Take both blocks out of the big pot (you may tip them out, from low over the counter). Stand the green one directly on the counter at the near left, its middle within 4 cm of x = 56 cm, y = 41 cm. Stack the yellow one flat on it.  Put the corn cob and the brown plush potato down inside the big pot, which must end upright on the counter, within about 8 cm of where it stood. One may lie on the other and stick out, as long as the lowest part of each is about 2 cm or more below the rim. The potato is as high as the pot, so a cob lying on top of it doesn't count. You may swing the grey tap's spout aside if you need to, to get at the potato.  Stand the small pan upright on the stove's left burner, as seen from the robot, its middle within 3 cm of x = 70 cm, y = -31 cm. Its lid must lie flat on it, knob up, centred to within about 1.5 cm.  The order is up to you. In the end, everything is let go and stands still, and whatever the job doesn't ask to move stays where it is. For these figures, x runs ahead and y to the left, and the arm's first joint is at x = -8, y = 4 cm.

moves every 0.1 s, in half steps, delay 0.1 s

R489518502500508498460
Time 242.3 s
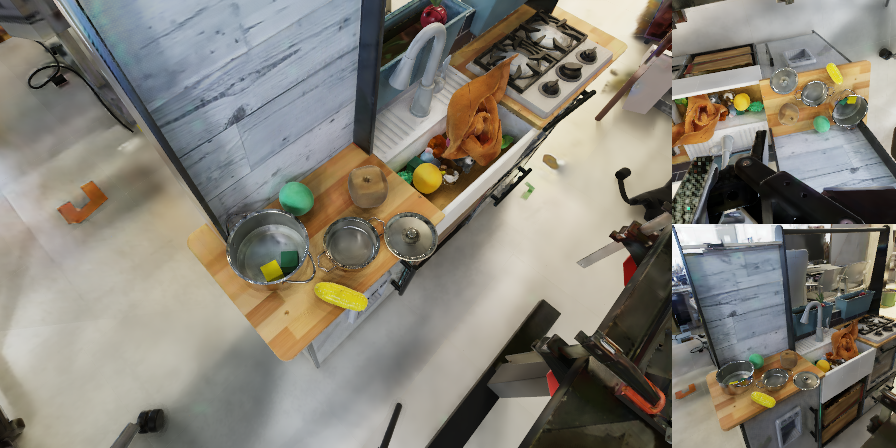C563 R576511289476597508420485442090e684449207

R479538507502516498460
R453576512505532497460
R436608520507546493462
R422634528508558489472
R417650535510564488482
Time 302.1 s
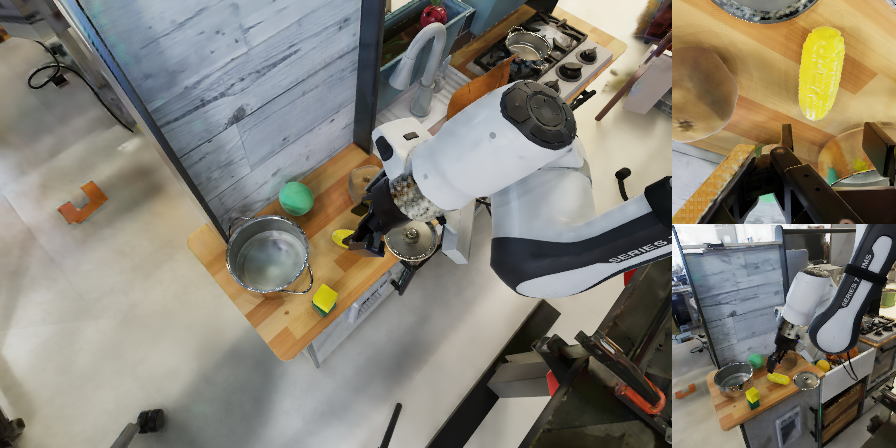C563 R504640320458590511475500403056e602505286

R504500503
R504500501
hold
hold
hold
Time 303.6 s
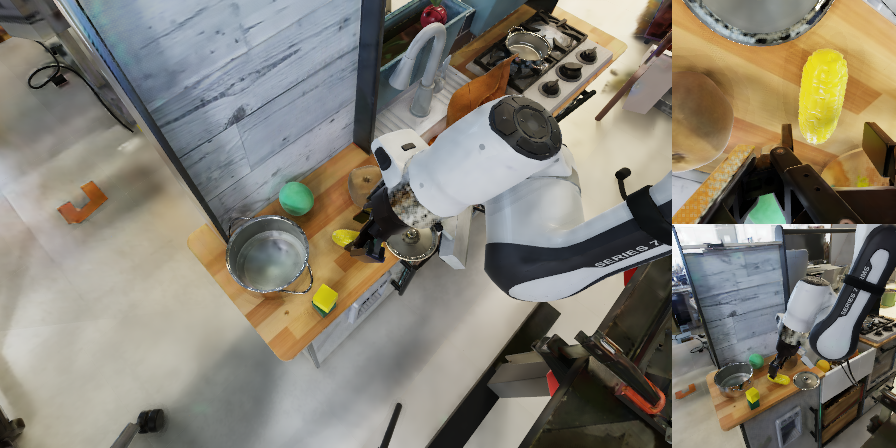C563 R505647320460591510474499404056e602511288

R491534505
R493526505
R493520505506498503500
R493514507506498503500
R493508507505498505500
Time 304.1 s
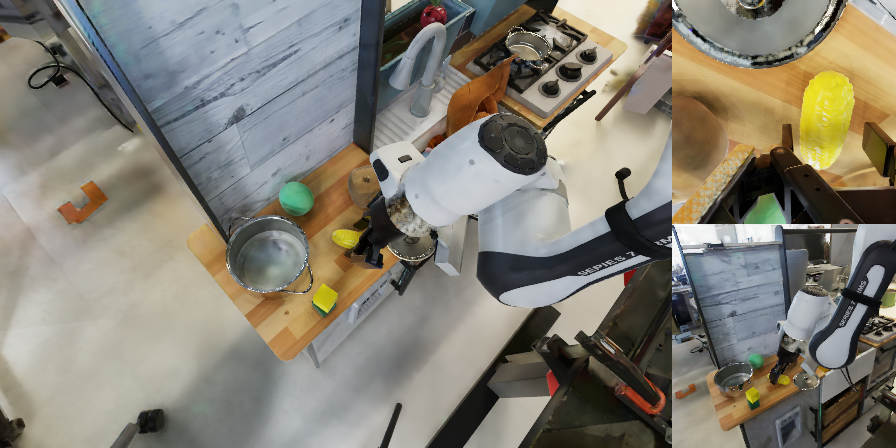C563 R505652319460591509474498404056e601515288

R493504507505500505500
R493502507505500505500
R493502507505500505500
R491500505503500505500
R493502503503500505460
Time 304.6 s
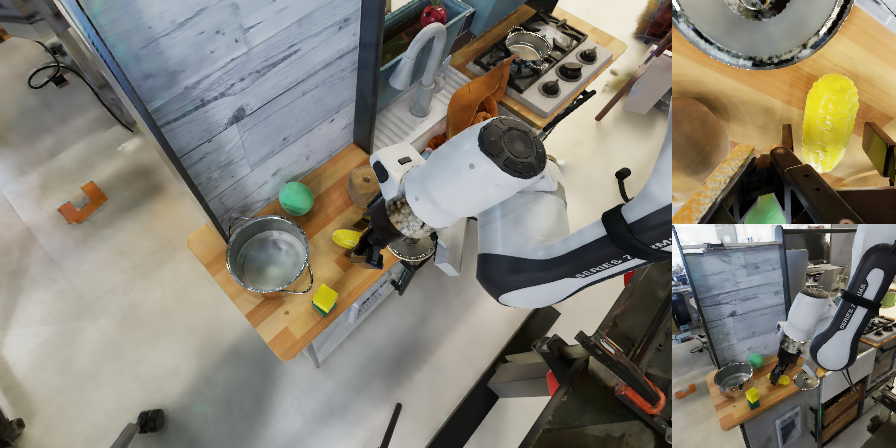C563 R505653320460591510474500403056e601516287

R495502503502500502460
R498502502500502502460
R498500502500502500460
R500500502500500500467
R500500500500500500468
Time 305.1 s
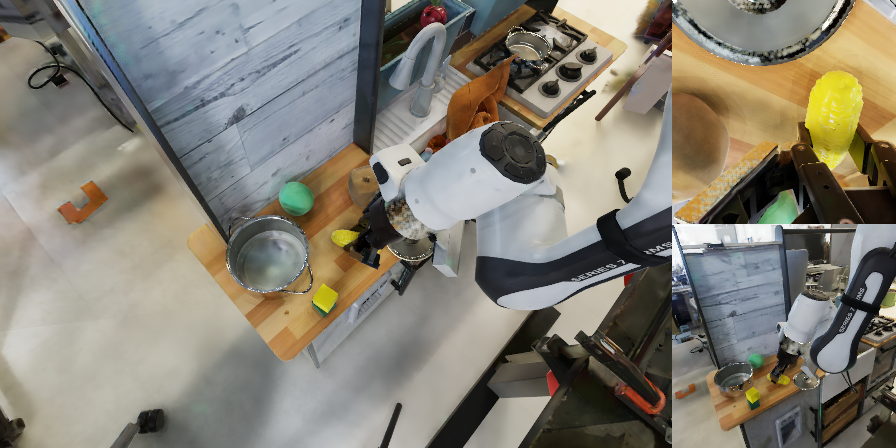C563 R504653320458590511474500403033e600516286

R500500500500500500468
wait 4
R500484500
R500470498
R502442498
R504416499
R503386492
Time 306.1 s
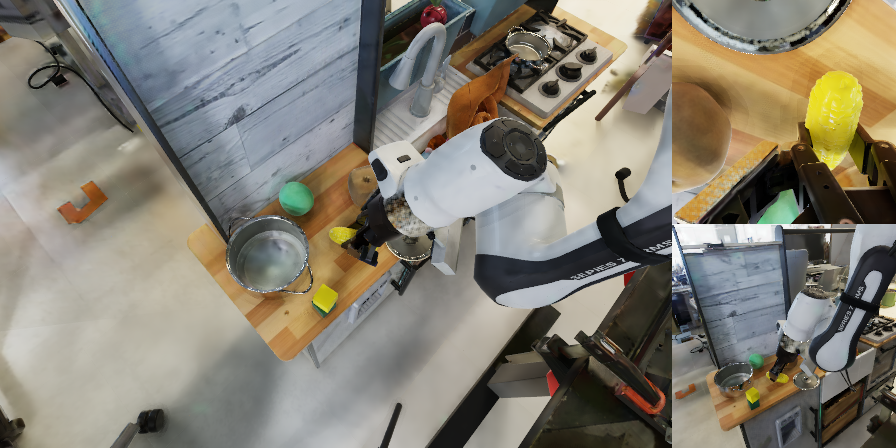C563 R502649321457589513474501403033e600513286

R504368487
R468386472497504495490
R436410461495506495490
R401444451496508497490
R373470446496510499490
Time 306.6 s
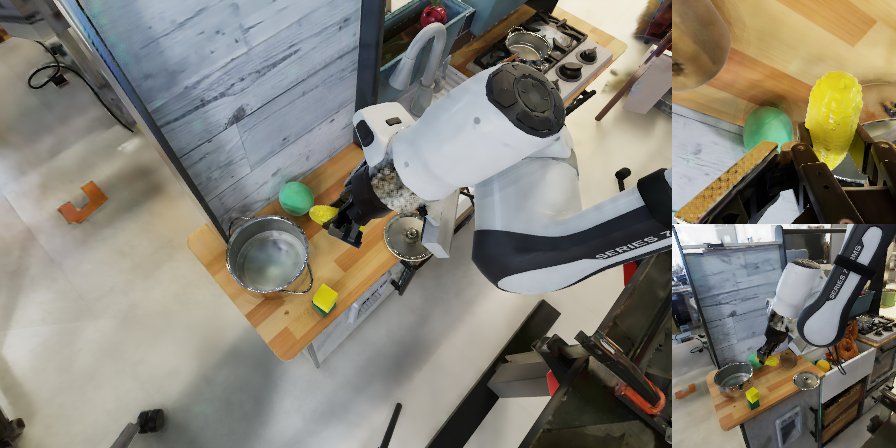C563 R493632320455588514473501404033e600505283

R358492452498510500490
R350506463500510502490
R380544480500510502490
R410576495502508502490
R450594510500506500490
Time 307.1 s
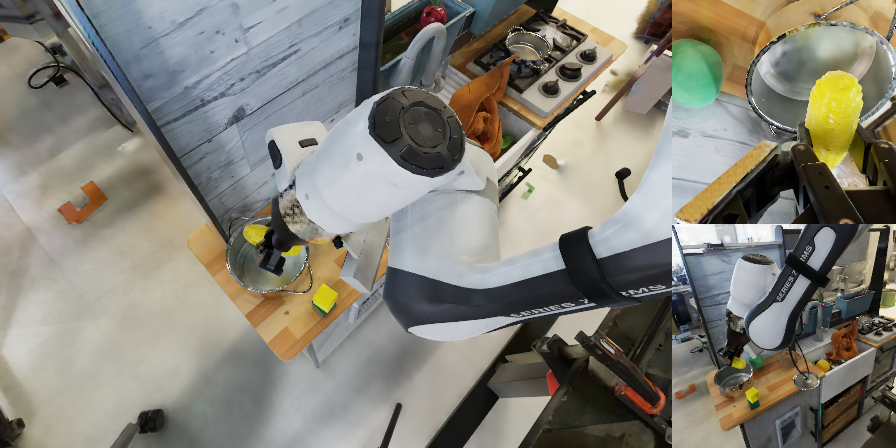C563 R468630308454587515469500405033e591515273

R476598520
R490586525
R494570521
R495552517
R496538513
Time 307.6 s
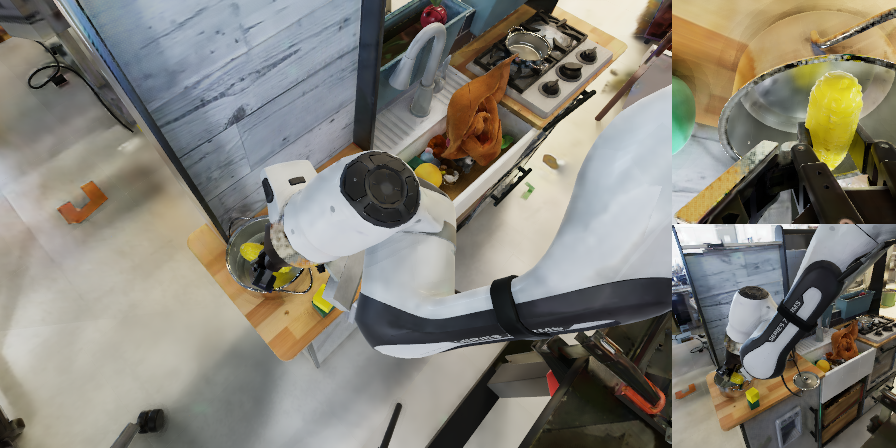C563 R466645309453587516466499406033e589532271

R496528512
R498522510
R498514510
R500510510
R501506508
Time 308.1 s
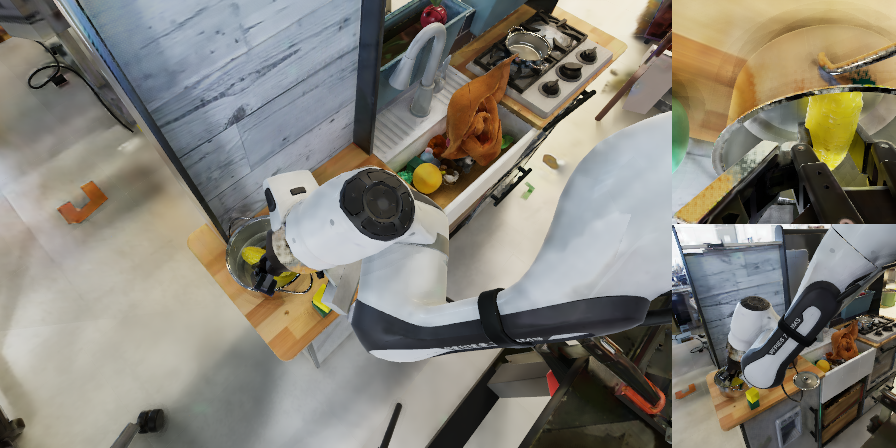C563 R465649310453587517466500406033e590539270

R503504509
R503502507
R503502507
R503502505
R503502505
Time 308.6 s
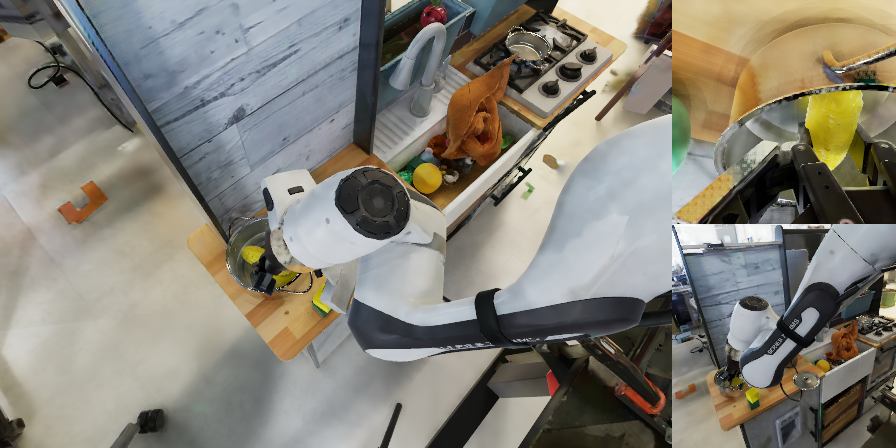C563 R465650310454587517466500406033e590540269

R503502505
R503502505
hold
hold
hold
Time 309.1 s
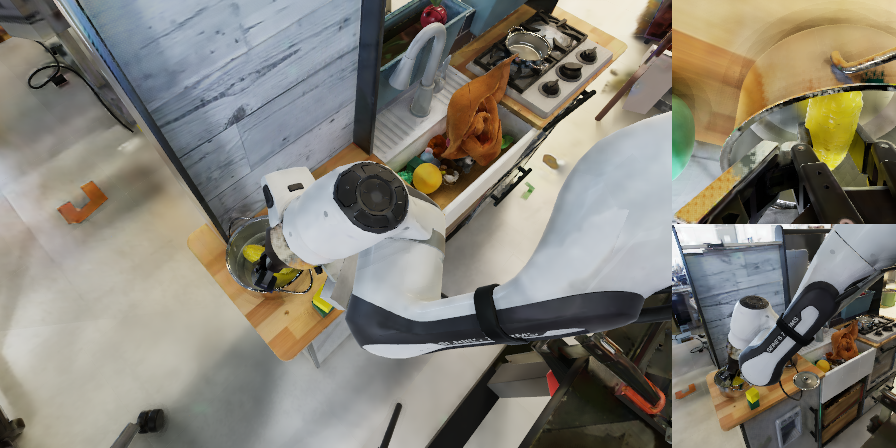C563 R466650311454588516466500406033e590540270

hold
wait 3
R500500500502500500514
R500500500502500500511
R500500500502500500511
hold
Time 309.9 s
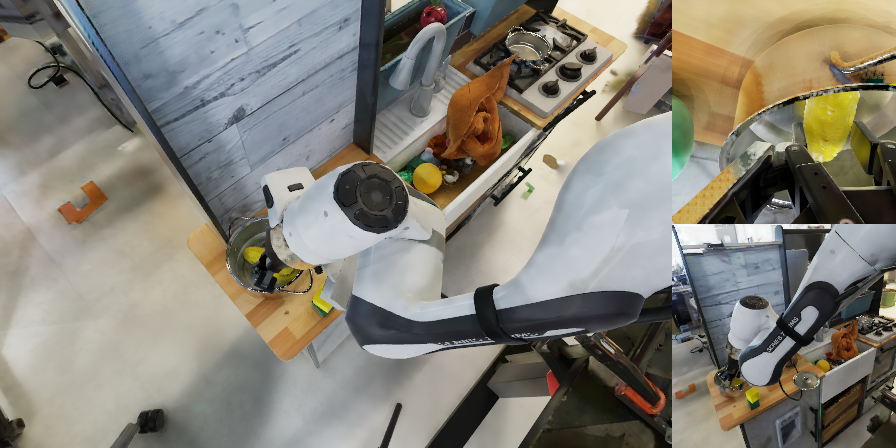C563 R466650311454588516466500406042e590541270

hold
hold
hold
hold
hold
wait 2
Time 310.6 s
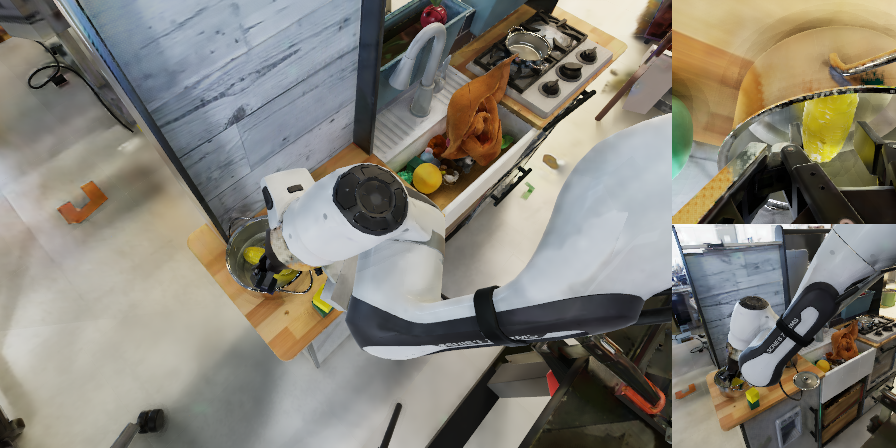C563 R466650311455588516467500406044e590540269

R500482500
R500466500
R502440498
R505416497
R525400508497510495540
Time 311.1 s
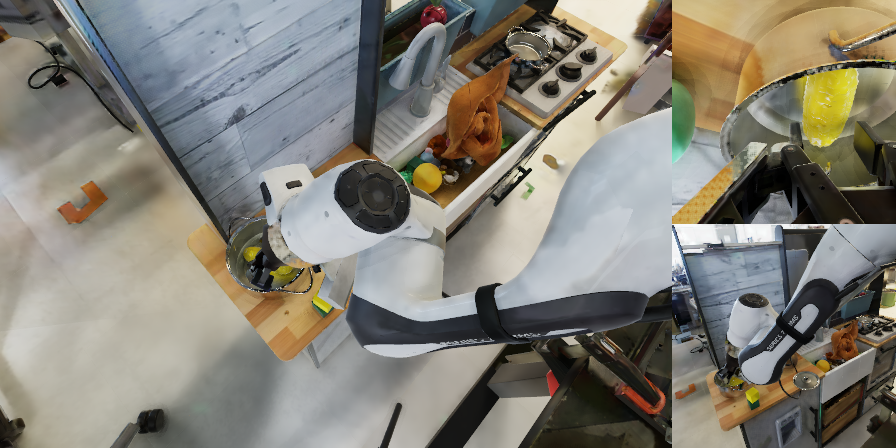C563 R463645311452586517466500406044e590536270

R548392518493518491540
R590420545490538488540
R627452566487554484533
R653482578483566481524
R661498580481572481514
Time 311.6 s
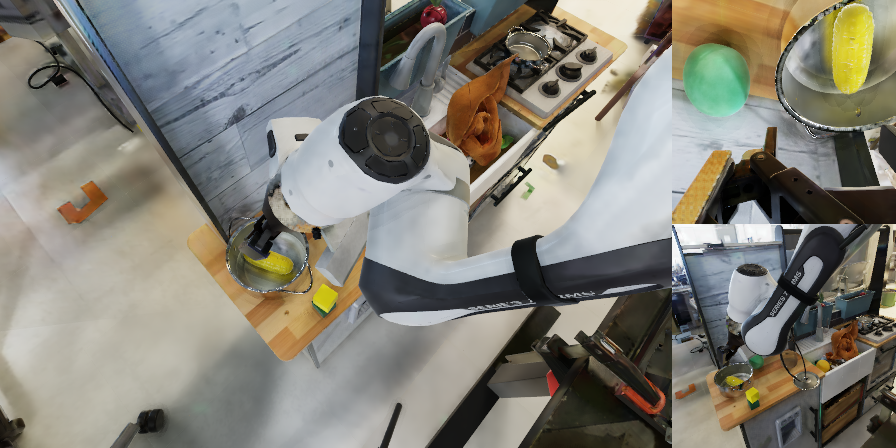C563 R471632321458587524449499414081e589520272

R660502575479576482500
R656500571479576482500
R651498568479576482500
R647498565479574482500
R626506549482564485500
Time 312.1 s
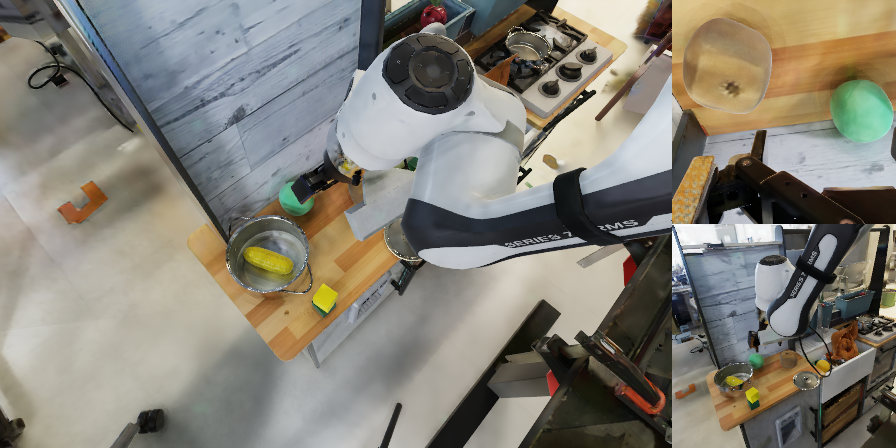C563 R496633341477592531416497447090e592509274

R606514534482552487500e508478503
R572524508486534489500
R544530489487518492500
R522524477491510494500
R513522474493506495500
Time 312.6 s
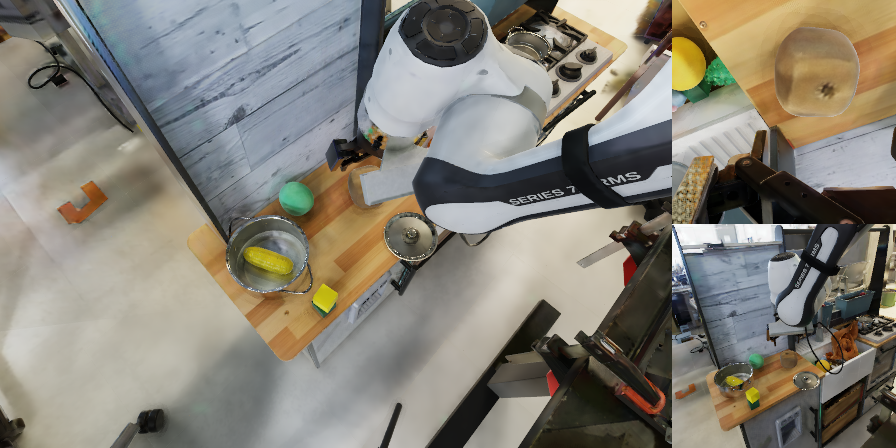C563 R510635350490595530405499470090e593507275

R510516477493504495500
R512514480493502495500
R511512482493502495500
R511512484493502495500
R509510485494500497500
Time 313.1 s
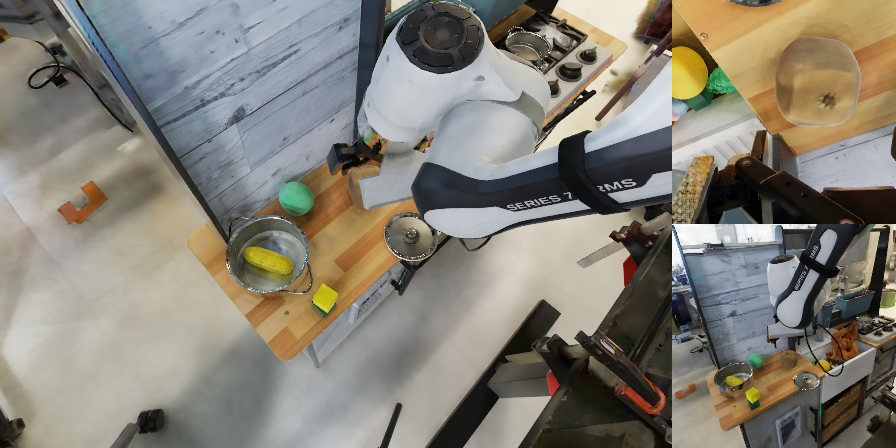C563 R511636349491595530404500472090e593507275

R504506488
R501504492
R501502494
hold
hold
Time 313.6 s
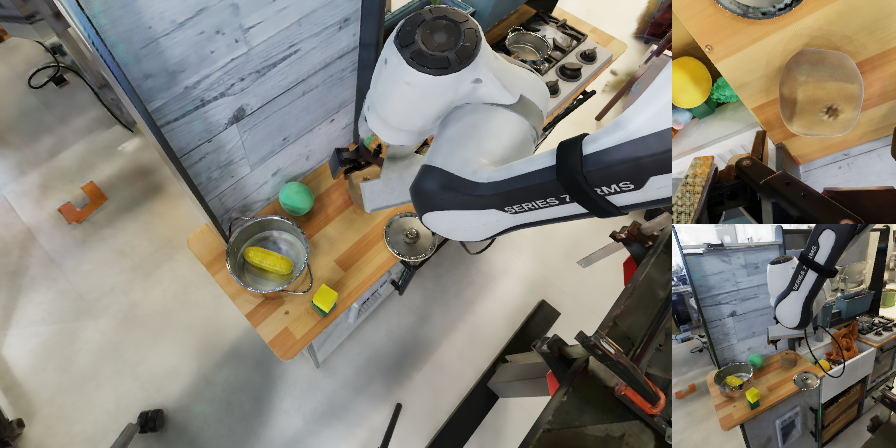C563 R511637347492596528404500472090e592507274

hold
hold
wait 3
R499514504
R497530506
R495548505
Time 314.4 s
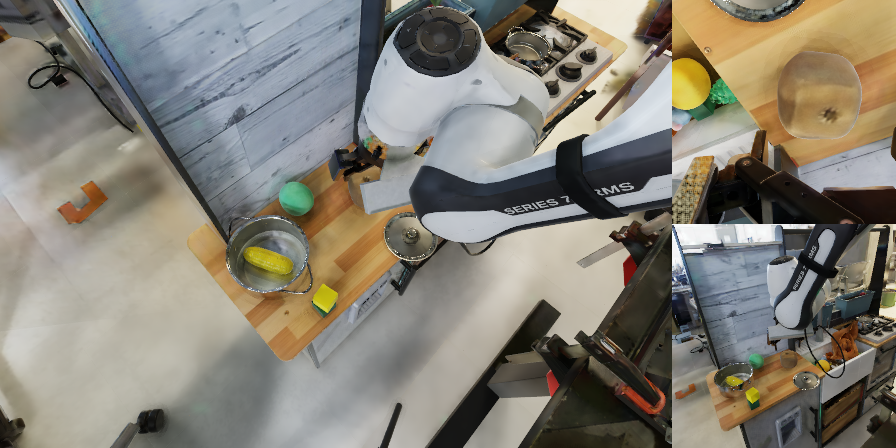C563 R511638347492596528404500471090e592508275

R491562507500498500500
R486566510
R484564511
R484554513
R484546511
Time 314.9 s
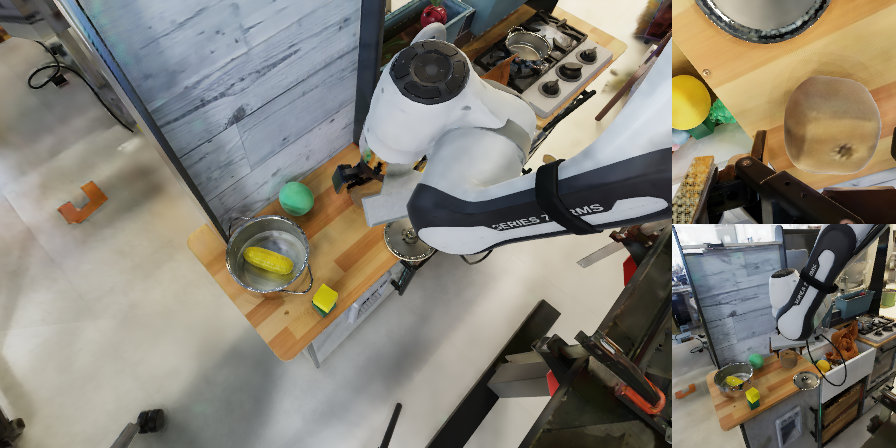C563 R513647346494596526404502471090e592514275

R484534511503498505500
R484528510503498505500
R484518511503498507500
R482512511503500507500
R482508511503500507500
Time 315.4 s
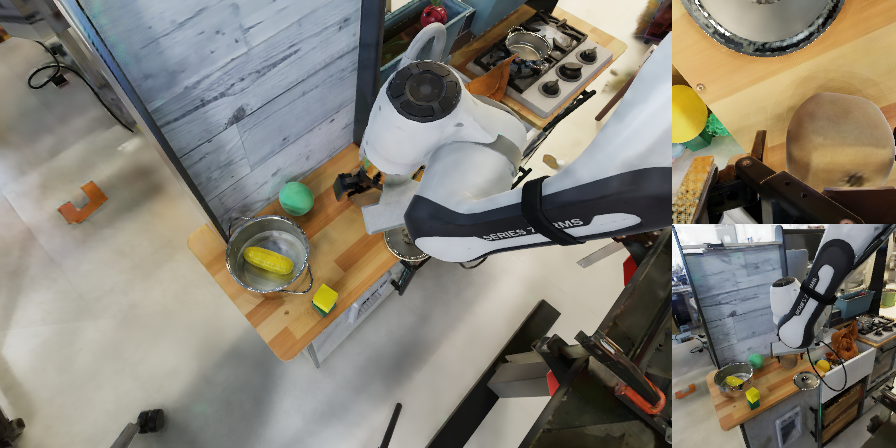C563 R513652346494596526404502471090e592519276

R482506511503500505500
R484506510503498505500
R484508510503498505500
R487508508503500505460
R491508507502500502460
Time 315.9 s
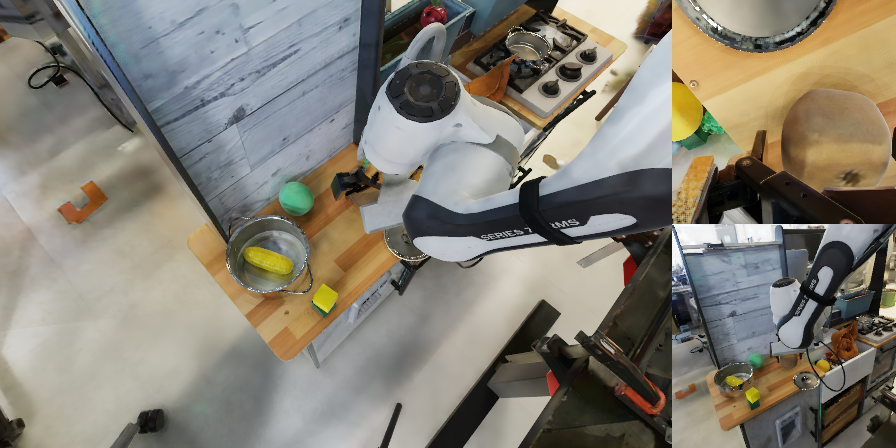C563 R512652346493596527404501471089e592520276

R495504505502500502460
R497500504502500502460
R500498502500500500460
R502498500500500500460
R502498498500500498460
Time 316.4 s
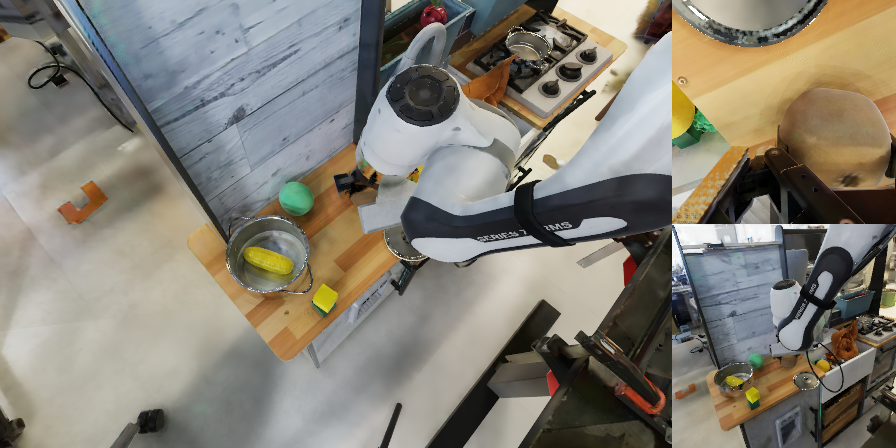C563 R511653347491596527405500470062e592521276

R502498498500500498460
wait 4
R502482498
R502466498
R503428496
R503394494
R476384463500484498490
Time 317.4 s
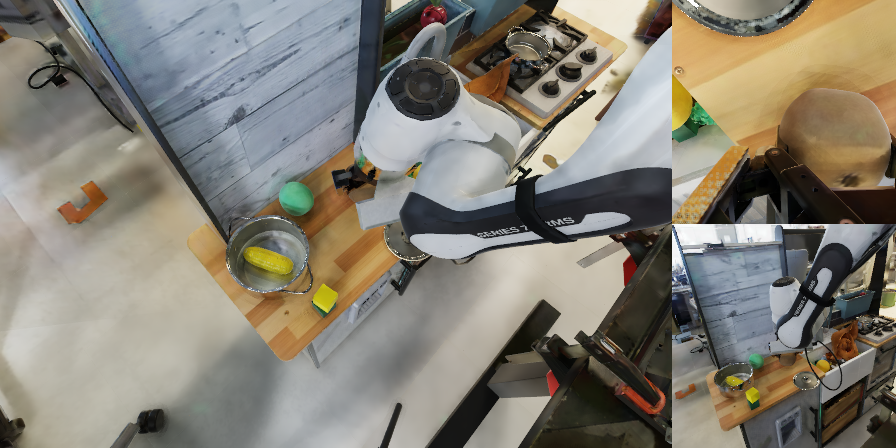C563 R509649348490595528404499470062e592519276

R452384433501468496490
R422414398501452496490
R403442376501442494490
R394466373503436494490
R387478378503434496490
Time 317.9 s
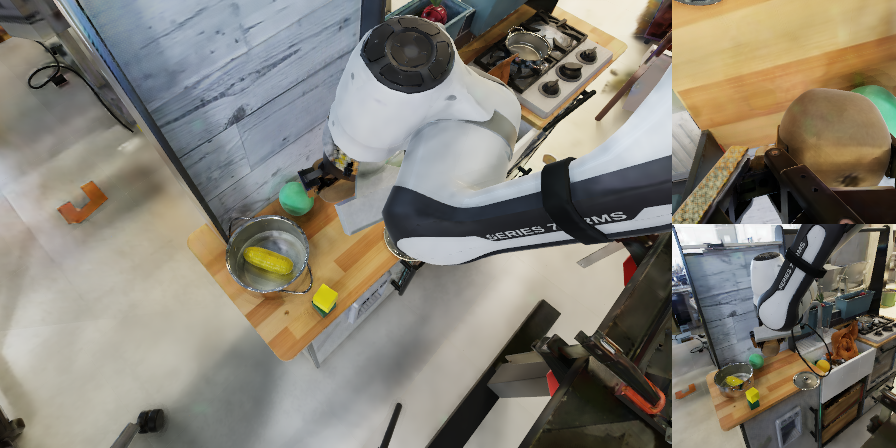C563 R494633336482595526414498449062e590510272

R381480389505434497490
R375484400506434499490
R390506419506444499490
R405530435506452501490
R441556464506468501490
